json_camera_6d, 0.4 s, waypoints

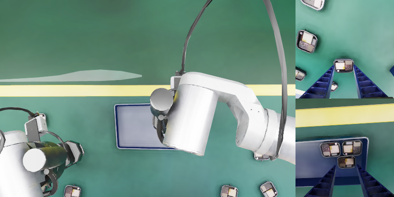R 78 74 668, 1 12 99, 100 1 -2, 49. L -208 160 670, 1 12 99, 88 -47 5, 44. Camera 709, -1 -11 -99
{"right": {"position": [0.078, 0.074, 0.668], "rotation": [0.016, -0.993, 0.118, 1.000, 0.014, -0.016], "gripper": 0.049}, "left": {"position": [-0.208, 0.160, 0.670], "rotation": [-0.473, -0.874, 0.111, 0.881, -0.471, 0.047], "gripper": 0.044}}

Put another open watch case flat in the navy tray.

{"right": {"position": [0.105, 0.106, 0.640], "rotation": [0.018, -0.993, 0.116, 1.000, 0.017, -0.009], "gripper": 0.049}, "left": {"position": [-0.177, 0.137, 0.637], "rotation": [-0.380, -0.918, 0.111, 0.925, -0.380, 0.024], "gripper": 0.031}}
